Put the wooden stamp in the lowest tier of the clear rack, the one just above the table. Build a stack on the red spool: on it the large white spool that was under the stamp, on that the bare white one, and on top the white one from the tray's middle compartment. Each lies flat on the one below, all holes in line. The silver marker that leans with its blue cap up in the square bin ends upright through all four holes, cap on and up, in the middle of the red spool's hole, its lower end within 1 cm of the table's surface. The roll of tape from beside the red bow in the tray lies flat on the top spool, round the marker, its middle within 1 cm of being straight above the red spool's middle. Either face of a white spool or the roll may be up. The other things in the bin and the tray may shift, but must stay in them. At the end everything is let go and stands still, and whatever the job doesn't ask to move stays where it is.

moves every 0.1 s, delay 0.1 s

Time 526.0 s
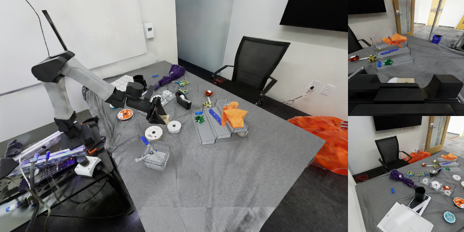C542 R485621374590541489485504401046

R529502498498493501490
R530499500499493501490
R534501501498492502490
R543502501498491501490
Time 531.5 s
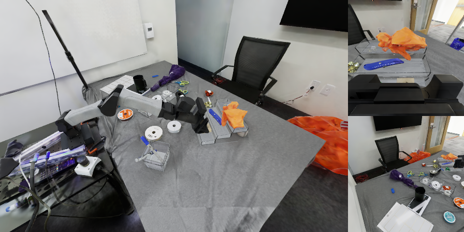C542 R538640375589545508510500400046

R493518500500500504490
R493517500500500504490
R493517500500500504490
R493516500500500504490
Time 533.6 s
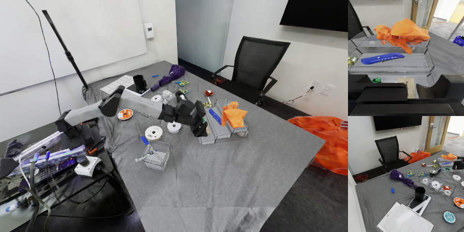C542 R536645375587548509511499401065

R508451499501501492500
R509440499501501490500
R510430499501501489500
R501426500500501490500
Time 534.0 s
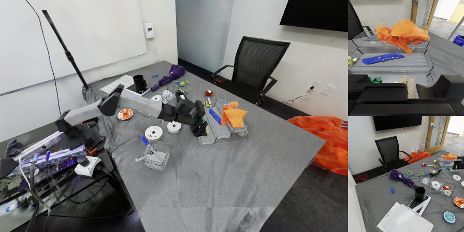C542 R535643375587548509511499401065

R491427500500501493500
R478437499500500497500
R471446499499500500500
R469457500499500502500
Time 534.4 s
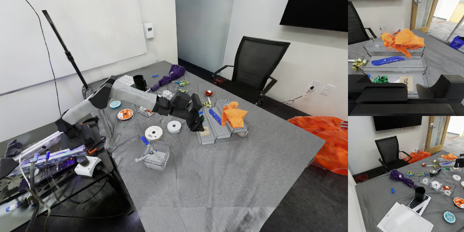C542 R529633375586551509511500401065

R467463502499500503494
R466466503499500504494
R465465505498499504500
R466463506498499503500
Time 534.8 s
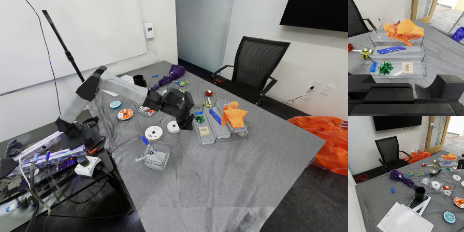C542 R514632374578562509511501401058

R467462508498498502500
R467464508498498502500
R467467504498499502500
R466470501498499503500
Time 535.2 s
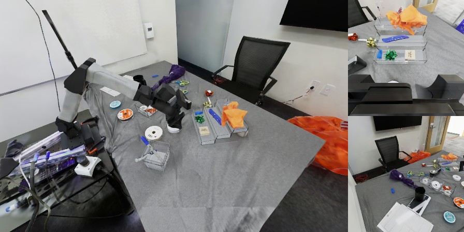C542 R499630376569571510512502401059

R466471499498500503500
R467472497497500503495
R467474495497500503495
R467475493497501503500
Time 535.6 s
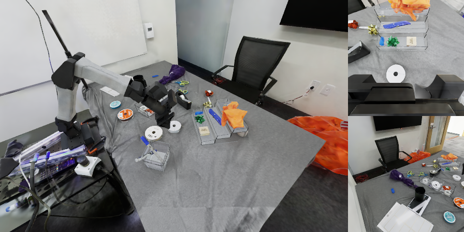C542 R484629376559580509512503401054

R467478491497501503500
R469480490497502502500
R473482490497502501500
R484482492497501499500
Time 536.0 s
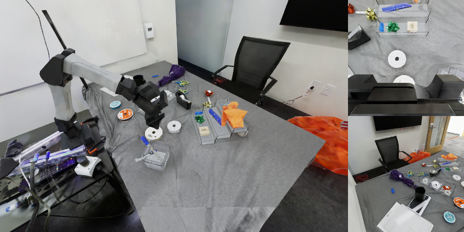C542 R469629375549587508512503401054

R489484492498501497500
R491485491498501496500
R491486491498502496500
R495484492498502495500
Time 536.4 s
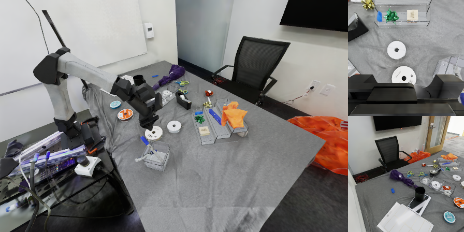C542 R461631374544589507511503401054

R498483493498501494500
R501483493498501493500
R505482493498501493500
R506482494498501493500
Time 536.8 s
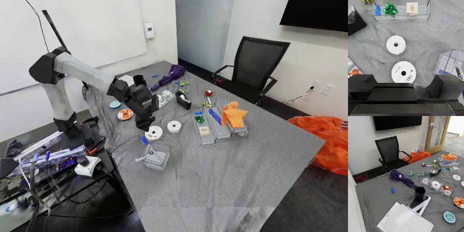C542 R457632373543590507511503401054

R505483494498501492500
R503485493498501492500
R504484493498501493500
R507483494498501493500
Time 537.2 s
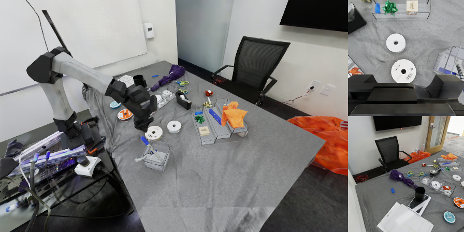C542 R455632373543590507511502401054

R510482494498501493500
R510481495498501493500
R511481495498501492500
R511481495498501492500
